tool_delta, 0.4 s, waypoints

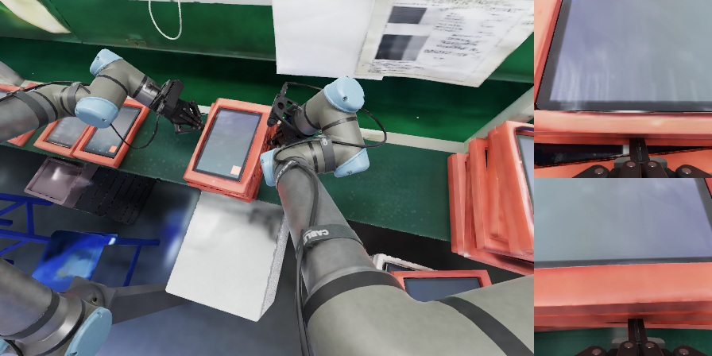R -64 627 378, -59 79 17, 29 1 96, 0. L -287 622 443, 59 79 -17, -28 1 -96, 0. Camera 739, -11 92 38, 99 12 0

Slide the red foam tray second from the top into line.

R510508504501500497500 L497496494501500498501
